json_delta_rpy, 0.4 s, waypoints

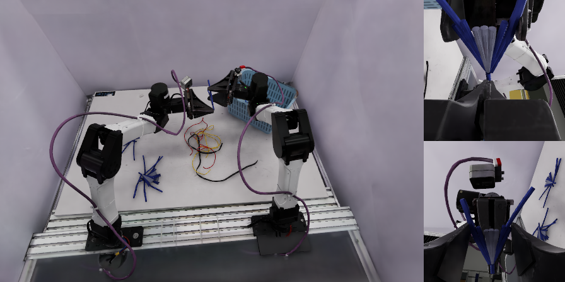R 454 -89 269, 35 94 5, 15 0 -99, 54. L 377 -79 256, 8 -100 -1, -17 -2 99, 2. Camera -186 -46 864, 57 -4 -82, -8 -100 -1

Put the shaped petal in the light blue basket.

{"right": {"position": {"x": 2.5, "y": -1.0, "z": 5.8}, "rotation": {"roll": 0.4, "pitch": -1.9, "yaw": -0.6}, "grip": 0.52}, "left": {"position": {"x": -0.4, "y": -0.4, "z": 1.1}, "rotation": {"roll": 0.2, "pitch": -0.7, "yaw": -0.1}, "grip": 0.00}}
